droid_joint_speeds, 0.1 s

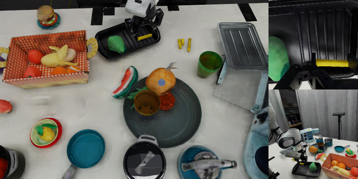R joints 10 18 -9 -149 12 165 -32, 426 -8 38, -2 1 -100, -37 93 1, 61. Camera 954 -43 617, -45 0 -89, 0 100 -1

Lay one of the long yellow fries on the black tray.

[-0.08, 0.09, 0.08, 0.02, 0.05, 0.08, -0.06, 0.77]
